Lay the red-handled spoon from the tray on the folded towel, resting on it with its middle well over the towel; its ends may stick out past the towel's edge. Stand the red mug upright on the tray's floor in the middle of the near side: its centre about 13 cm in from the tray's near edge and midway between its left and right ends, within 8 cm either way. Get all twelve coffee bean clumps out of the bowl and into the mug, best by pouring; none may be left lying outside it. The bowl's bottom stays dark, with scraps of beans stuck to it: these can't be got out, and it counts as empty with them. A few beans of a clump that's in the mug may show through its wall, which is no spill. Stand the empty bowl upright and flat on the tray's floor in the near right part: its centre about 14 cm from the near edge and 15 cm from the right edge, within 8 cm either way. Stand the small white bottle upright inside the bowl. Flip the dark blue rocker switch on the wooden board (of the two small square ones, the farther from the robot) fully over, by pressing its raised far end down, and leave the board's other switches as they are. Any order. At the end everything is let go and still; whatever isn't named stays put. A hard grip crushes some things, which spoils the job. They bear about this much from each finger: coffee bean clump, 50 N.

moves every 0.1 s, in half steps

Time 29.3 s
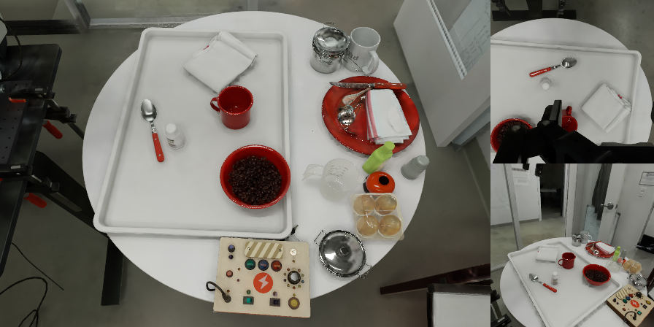C563 R434557367485597518498481598085e325481345

R501520499499490499460
R502540496499482499460
R503568495497468497460
R505590490495458497466
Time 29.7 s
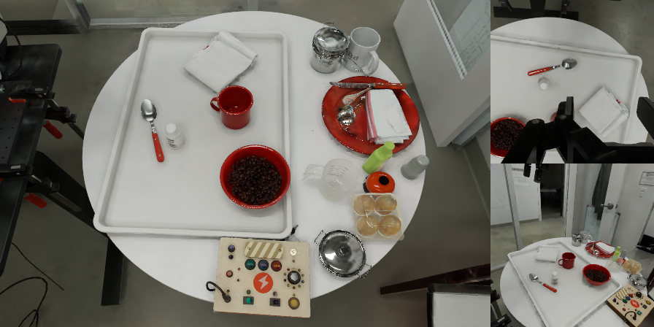C563 R434562367483597517489481598058e326481345

R503578492493464495475
R503582492493462495485
R505584490495458494495
R503570492495466494500
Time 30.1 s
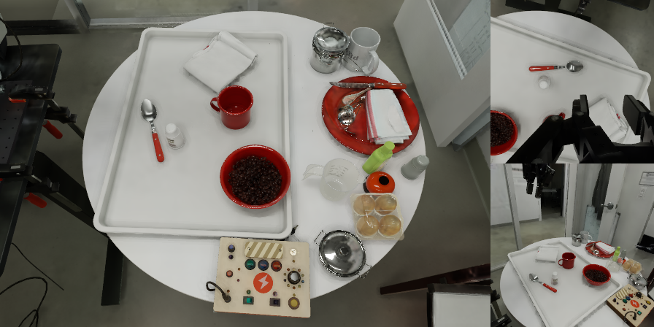C563 R434574366481597512470483594038e331481345

R503576489495462494500
R503582489493458493500
R503568489495464494500
R502576490495462494500
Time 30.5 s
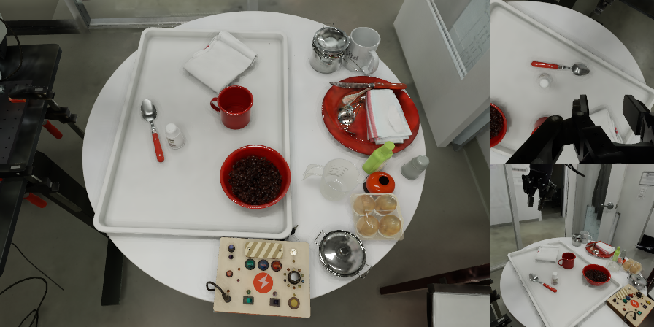C563 R435585365481598507454485588038e335481346

R503582489495458494500
R503570492495464494500
R503576492495462494500
R505582490495458494500
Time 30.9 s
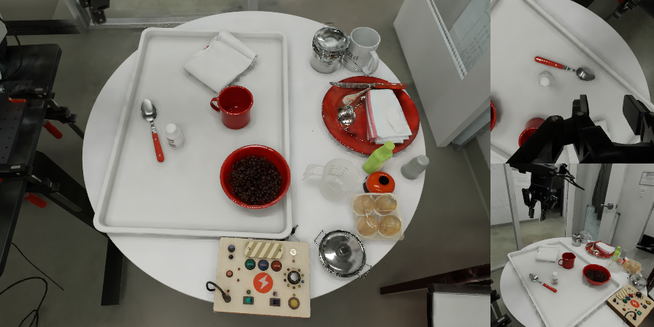C563 R435596364482598502439487578038e339481346

R503568492495464494500
R503576492495462494500
R505582490495458494500
R503568492496464493500
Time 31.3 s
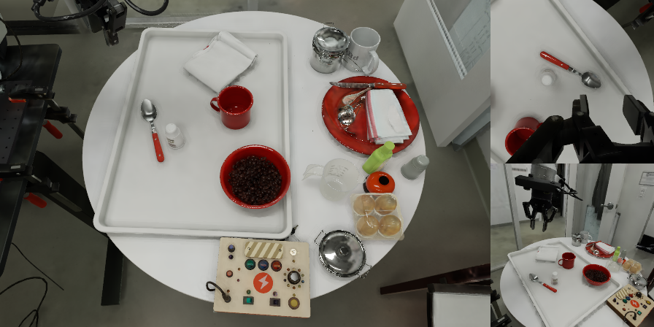C563 R436607363484599496425490566038e345482348

R502574493496460496500
R503580492495456494500
R503566495496464496500
R503574495496462496500
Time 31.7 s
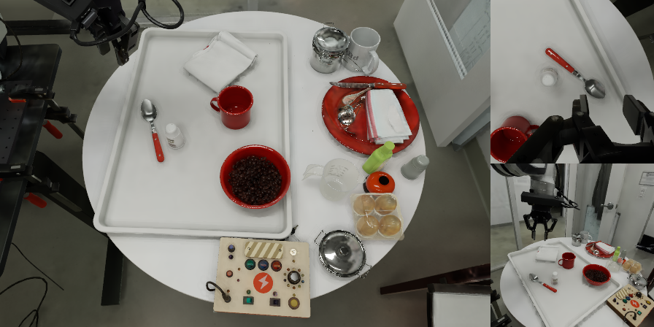C563 R436618362486599492414492551038e351484349

R506580495497458494500
R506566495497464494500
R503576495496460496500
R503582495495456494500
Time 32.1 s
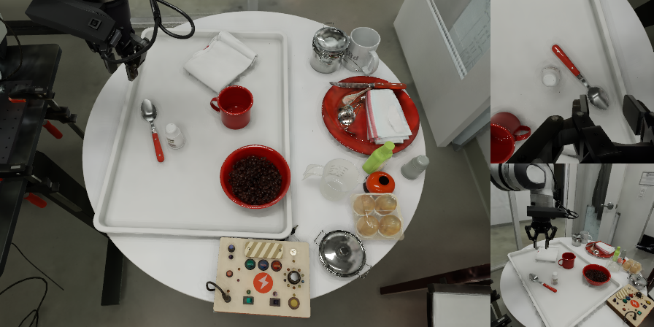C563 R437629361489599488406494535038e358486350

R503566497497464494500
R503574497497462494500
R504580496497458494500
R503566495499464496500
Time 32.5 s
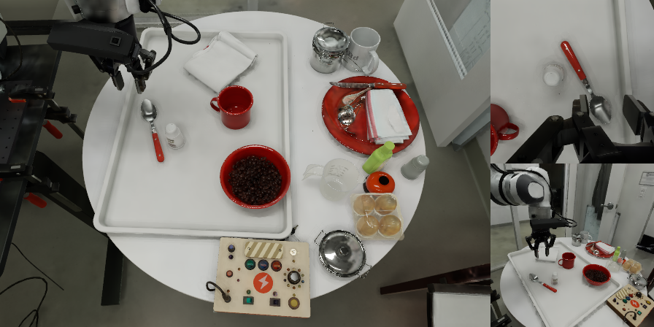C563 R437640361494599484401496516038e366489352

R503574492497462497500
R506580489496458496500
R508566491496464496500
R506570492497464497500
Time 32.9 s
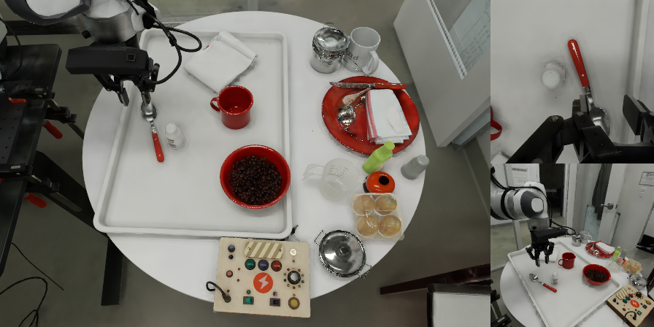C563 R437651360498598482400497498038e375494353

R509568495499464496500
R513564494499466496500
R513548494499474496500
R514542495497478497500
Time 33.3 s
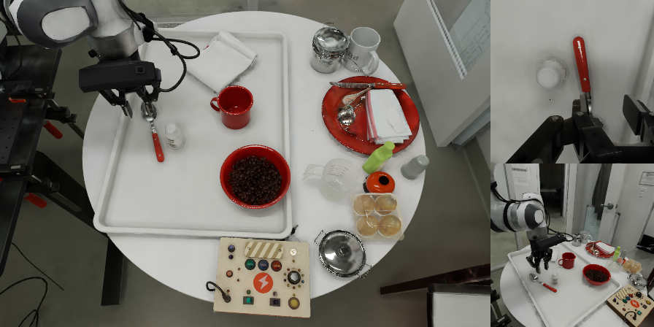C563 R437660359501598481401498484038e381499355

R516534497499478496500
R514530498499480496500
R513528496499482496500
R511526498499486496500
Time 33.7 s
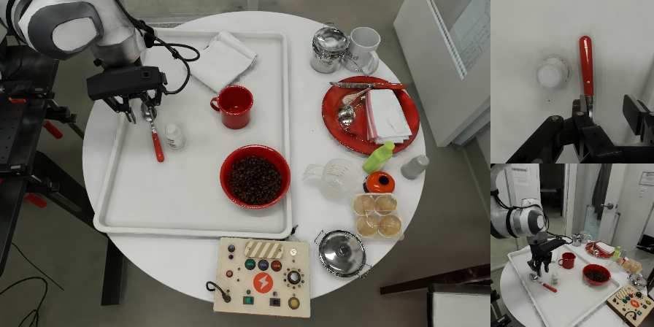C563 R437664358503598481403499476038e385502358

R511522498499486496500
R511522498499488496500
R511520498499488496500
R510518499500490497500
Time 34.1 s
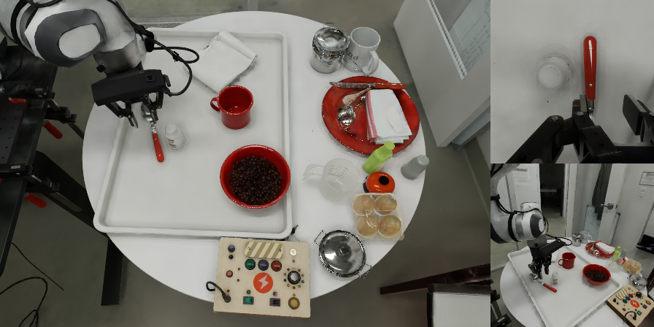C563 R438668358505598480405499470038e387505360

R510512499500494497500
R510506499
R510500499
R508498500
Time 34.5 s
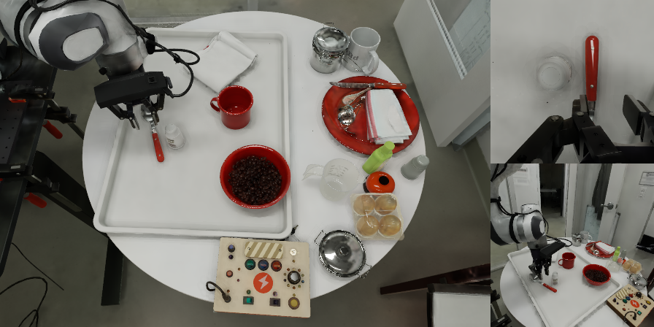C563 R438669358505598480405499468038e388506360

R508498500
R506498500
hold
hold
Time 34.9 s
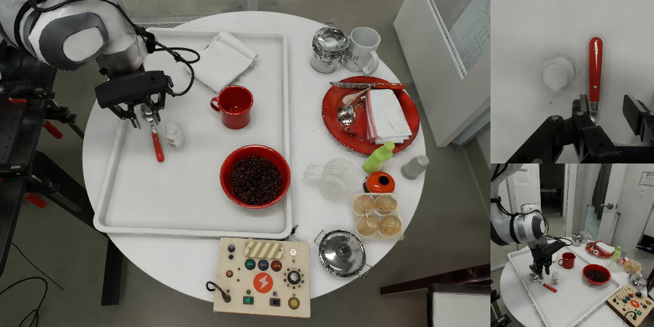C563 R439669358507598480406500467038e388506360

hold
hold
hold
hold
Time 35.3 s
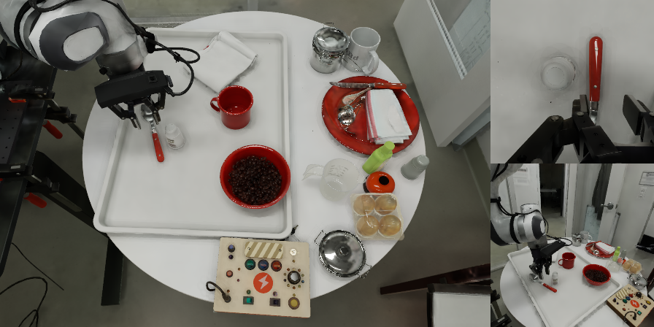C563 R439669358507598480405500468038e389506361

hold
R503526497
R503546495
R505558493
R504562496
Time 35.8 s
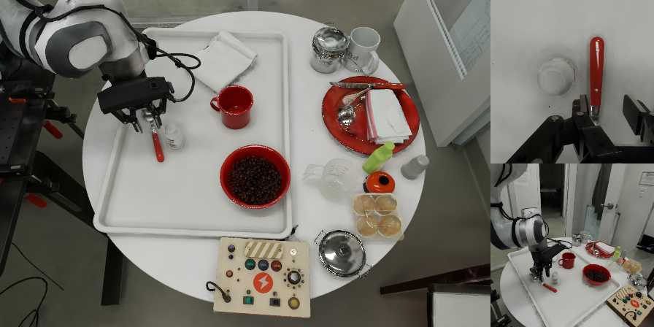C563 R439673357507598481405500468038e391510362

R506554497
R506544500
R506536500
R506528500
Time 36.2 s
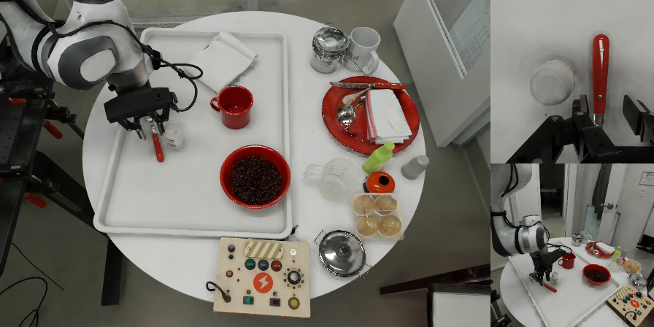C563 R439680357506598481405500468038e395516365

R504520499
R503518500
R503518500
R501520501
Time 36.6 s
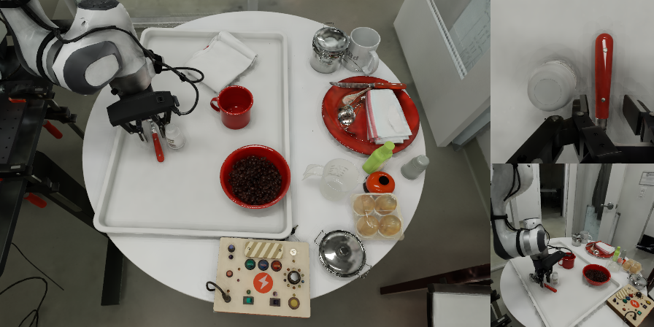C563 R439683357507598481405500468038e397519367

R501516501
R501510501
R503504500
R501500499
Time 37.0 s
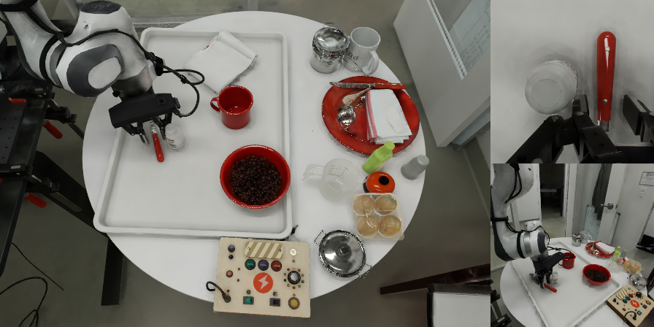C563 R440685357507598480405500468038e398520368

hold
hold
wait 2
R499500501500500500462
R499500501500500500462
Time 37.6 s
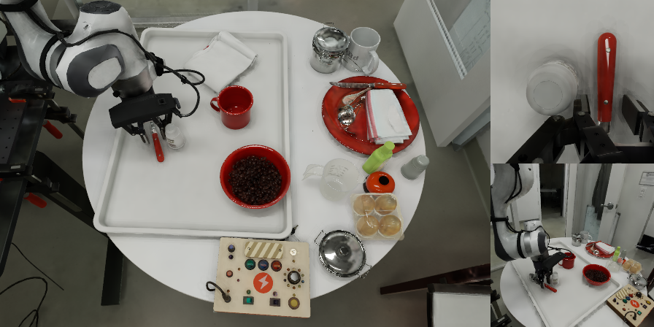C563 R440684357507598480405500468031e398520367

R499500501500500500465
R499500501500500500475
R500500500500500500484
R500498500500500500487
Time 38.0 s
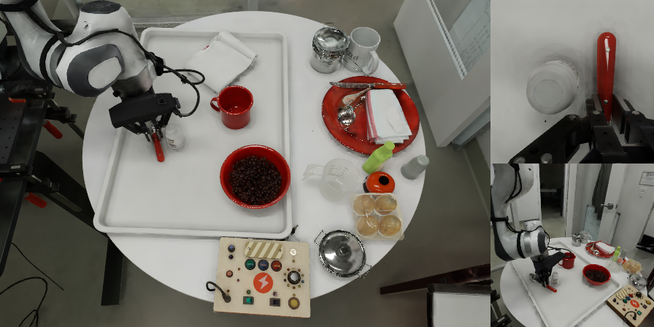C563 R440684357507598480405500468013e397520367

R499480499500500500487
R499460499500500500487
R499428499
R496398498
R490374495
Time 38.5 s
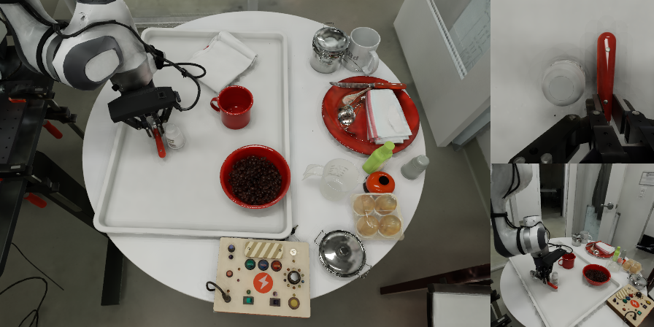C563 R442678358509598481405502468013e395515366

R483362493
R481390490
R477424489
R474458489498498507490
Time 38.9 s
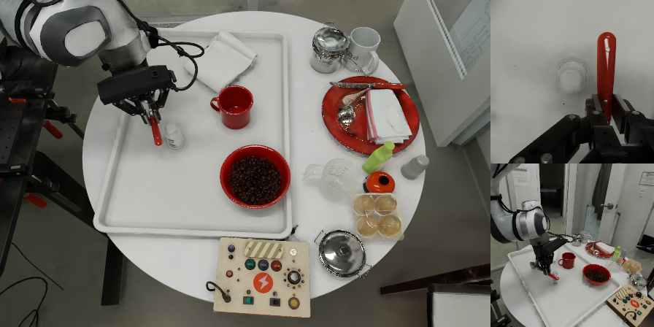C563 R443665358510598481405503468013e387504359

R475480493498498507490
R479488495498498507490
R486488496
R495488497
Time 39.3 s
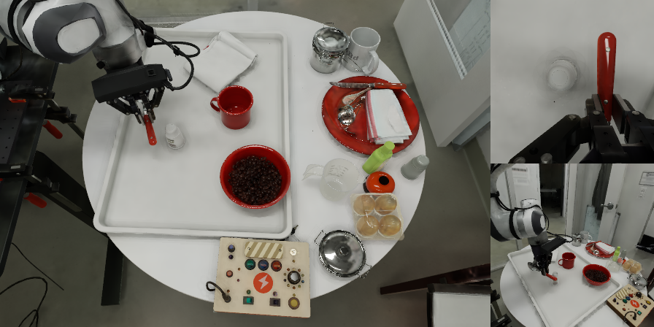C563 R440664358507598480405500467013e385503358

R499490496
R501494499
hold
hold
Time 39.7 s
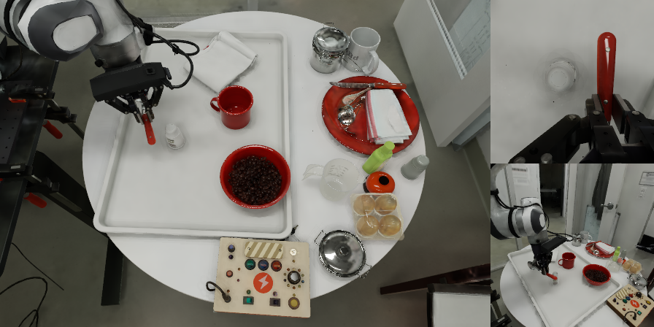C563 R440663357507598480406500467013e384501357

R501504501
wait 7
R517498525500508500490
R533490549500514500490
R549486569500518500490
R561484580500520500490
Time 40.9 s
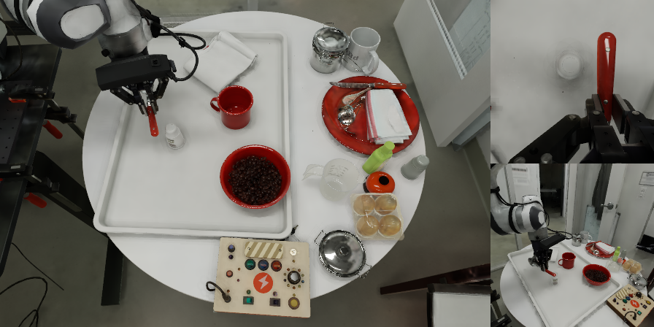C563 R443661364505598480404499473013e384502359

R566486580499522499490
R556492560499520499490
R556500560499520499490
R557508564499522499490
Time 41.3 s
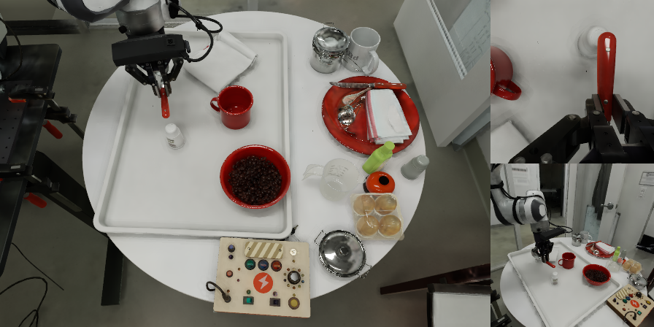C563 R450658374503598480402500482013e385503361

R562510576499524499490
R553510565499520499490
R554512570499520499490
R557514573499522499490
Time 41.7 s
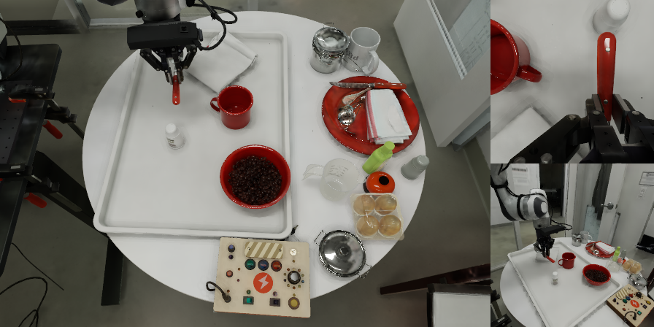C563 R456658384501598480400500491013e387506364

R564514580497524500490
R557514567497520500490
R558520571497522500490
R560524573497524497490
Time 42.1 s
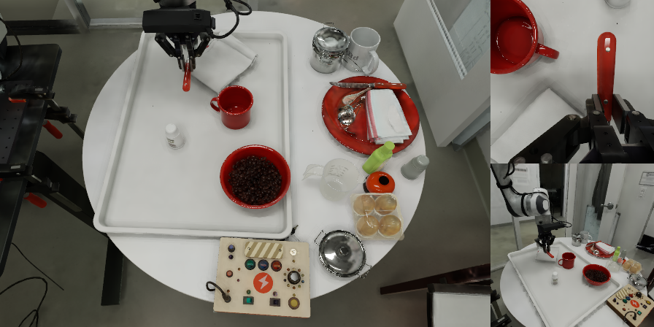C563 R463658394499598480400499500013e391511368

R565526579497526497490
R556526565497520497490
R556540565497520500490
R555552564497522500490
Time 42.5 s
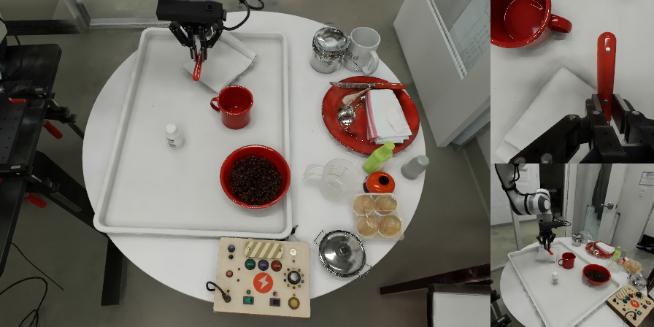C563 R469660403497598481400499509013e394518372

R557560564496522498490
R549554552496518498490
R538560536497512497490
R527560521497510497490
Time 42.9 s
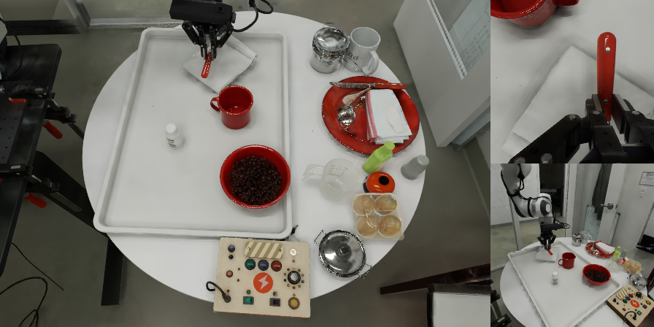C563 R474667410495598481401499516013e398527376

R521558511497508497490
R518552508497506497490
R518546508497506497490
R518538508496506496490
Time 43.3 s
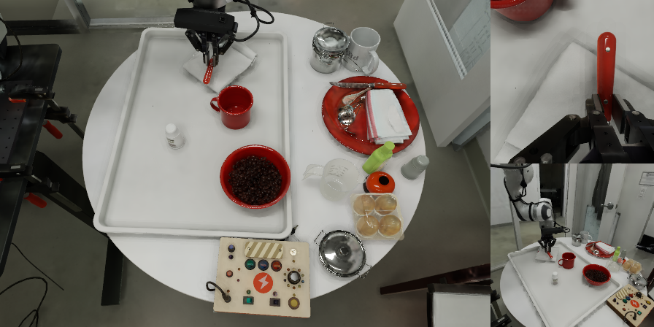C563 R475673411494598481402498517013e400532377

R518532508497504494490
R515528508497504494490
R514528506497504494490
R514530504497504494490
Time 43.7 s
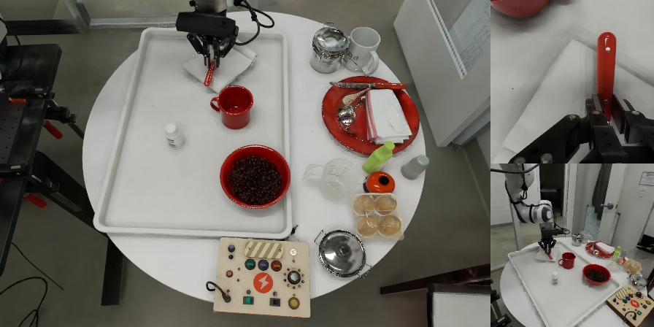C563 R475676411494598480402497518013e401535378

R514528504497504494490
R514524504497502494490
R517518504497502494490
R517514504497502494490
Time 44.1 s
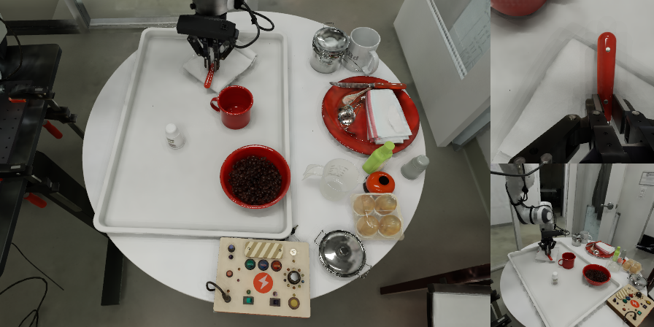C563 R475678411494598480402497518013e402537378

R515512505497502494490
R514512504497502494490
R511512501497502494490
R510510499
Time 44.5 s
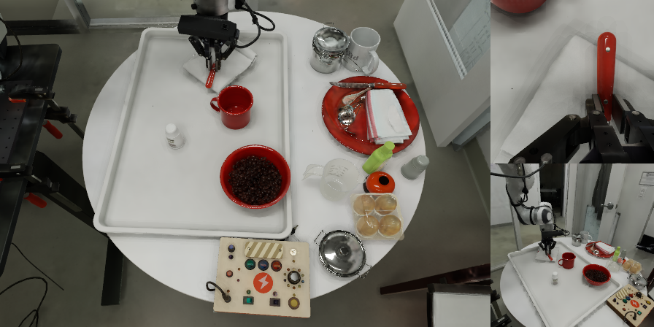C563 R476679412495598480402498519013e402538379

R507506499
R506502497
R503500497
hold
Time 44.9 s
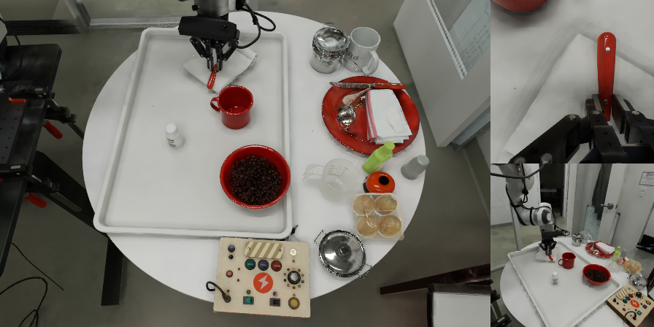C563 R477679412496598480402500519013e402539379

hold
hold
hold
R499498499500500500521
R499498499500500500521
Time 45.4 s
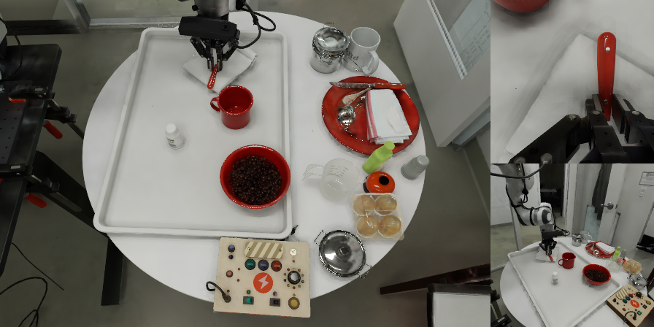C563 R477679412496598480402500519014e402539379

R499498499500500500521
R499498499500500500519
R498472504500500500510
R500444508
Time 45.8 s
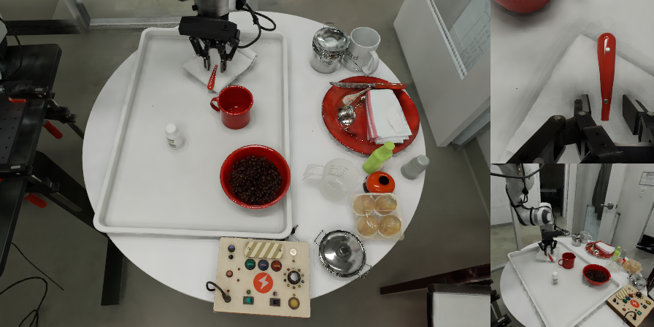C563 R477679412497598480402501519034e402538379

R505416482505512503500
R508396452510524505500
R500406422514534509500
R493422405518538514500
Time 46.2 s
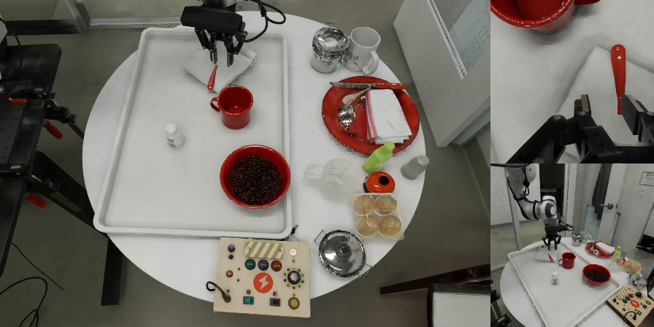C563 R483668406497599483404502529034e401532374

R484444413518536514500
R479460420519534515500
R479468425520534514500
R479472438520530514500
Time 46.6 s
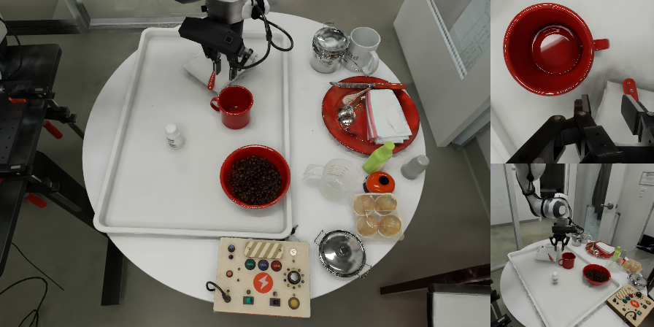C563 R485663391492599491412497547034e402526365

R484472434522530513500
R487474431523530511500
R489474437522528510500
R491478433522528510500
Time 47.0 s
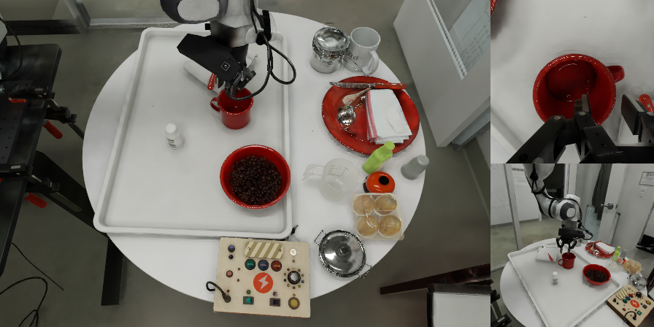C563 R487662378488599499421491561034e403525356

R494480433524530508500
R492482440524528508500
R495482437524528508500
R498482435524530508500
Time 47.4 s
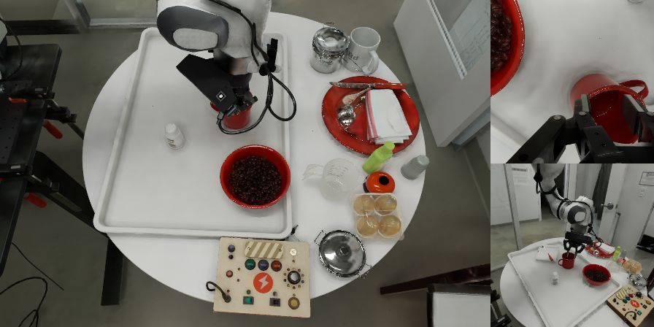C563 R489662365488599508433486573034e403525348

R498482440524528508500
R499482439525528507500
R503482438525528507500
R504484445525526507500
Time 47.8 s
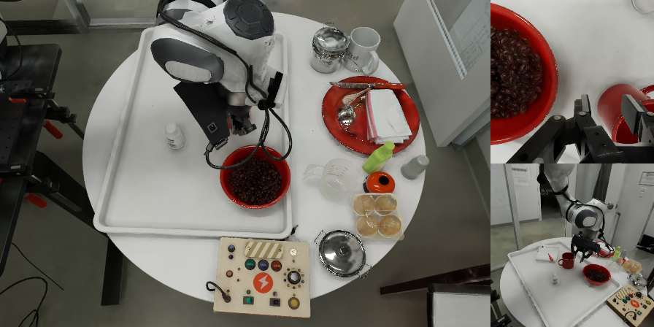C563 R490661351488598516446480582034e403525340

R510484443525528507500
R515486441528528507500
R517490447527526506500
R522494443528528504500
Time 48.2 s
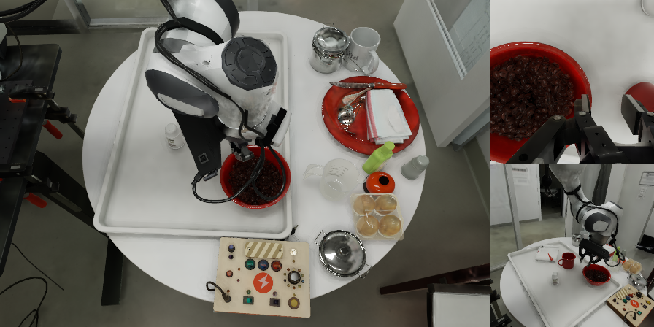C563 R491660339490596525461473588034e403526332

R525498440528530504500
R526498448528528504500
R527500443528528504500
R530502441527530503500
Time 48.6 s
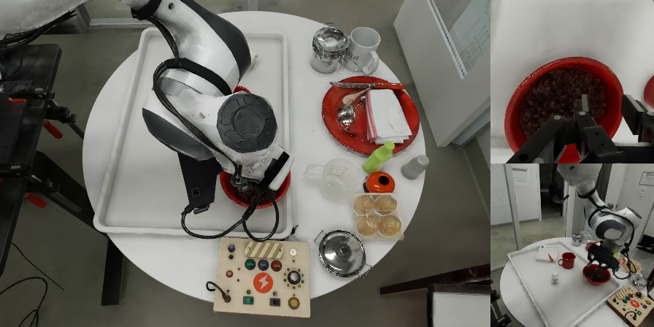C563 R493661326493594533476466591034e403530325

R530502446527528503500
R532504442527532503500
R533504444527532503500
R533504449527530503500
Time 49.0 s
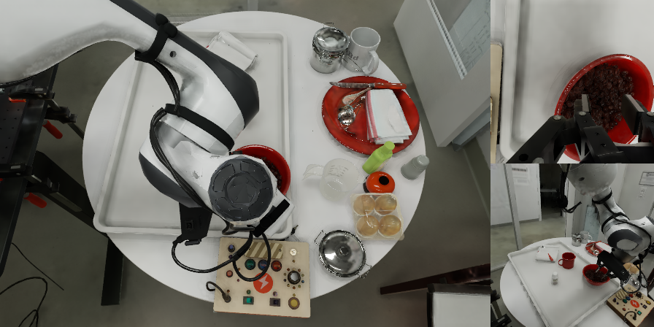C563 R495663314497591541491459591034e403535318

R527500470523522501500
R527500479521518500500
R526498487520516501500
R526496490518516500500
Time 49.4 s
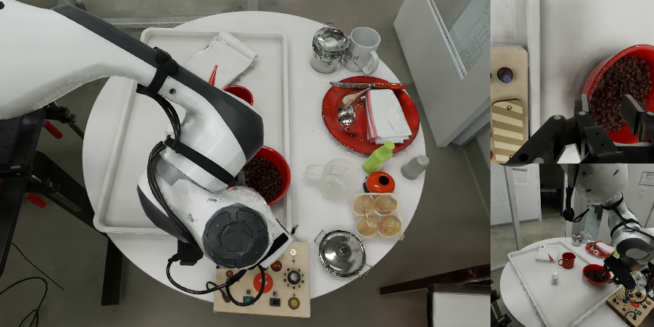C563 R497664307500590544500456590034e403540313

R523494490518514500500
R520494493518512500500
R519492494518510500500
R519492497517510498500
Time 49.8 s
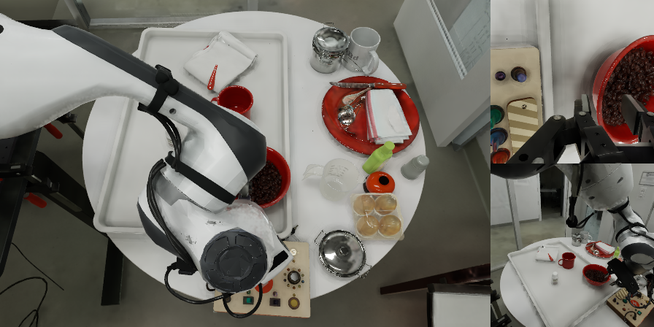C563 R498665303503589546505453588034e403544311

R517492498517510498500
R516492499517508498500
R514490504516506499500
R514488509514504498500
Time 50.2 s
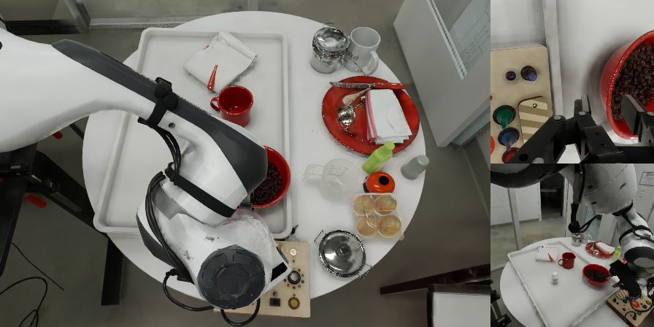C563 R499666300504588548509452587034e403546310

R515486514514504498500
R513486518514502498500
R510486518513502496500
R510486518513502496500
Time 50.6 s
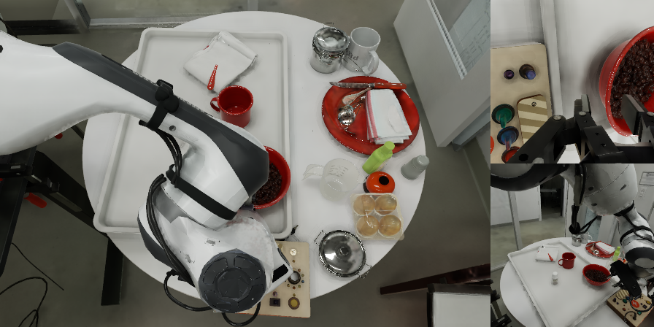C563 R500666301505587549510451586034e403546310

R508488515511500498500
R504492507509498498500
R503496503
hold
